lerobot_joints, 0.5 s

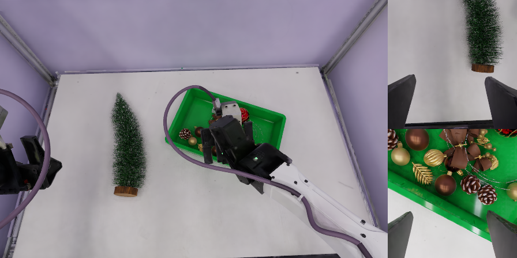R joints 34 99 78 -33 19 21, 374 -98 129, 62 6 -78, 12 -99 2, 87. L joints 10 71 90 -65 10 6, 293 331 304, 70 -5 -72, -2 -100 6, 84. Camera 153 3 758, 41 -2 -91, -4 -100 0
{"right_j1.pos": 34.3, "right_j2.pos": 98.6, "right_j3.pos": 77.9, "right_j4.pos": -33.2, "right_j5.pos": 18.8, "right_j6.pos": 20.7, "right_grip.pos": 100, "left_j1.pos": 10.1, "left_j2.pos": 71.3, "left_j3.pos": 90.4, "left_j4.pos": -65.3, "left_j5.pos": 10.4, "left_j6.pos": 5.8, "left_grip.pos": 96}

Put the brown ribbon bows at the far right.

{"right_j1.pos": 25.5, "right_j2.pos": 105.9, "right_j3.pos": 83.4, "right_j4.pos": -29.1, "right_j5.pos": 9.5, "right_j6.pos": 15.3, "right_grip.pos": 100, "left_j1.pos": 12.5, "left_j2.pos": 78.4, "left_j3.pos": 108.9, "left_j4.pos": -75.8, "left_j5.pos": 10.1, "left_j6.pos": 9.8, "left_grip.pos": 67}
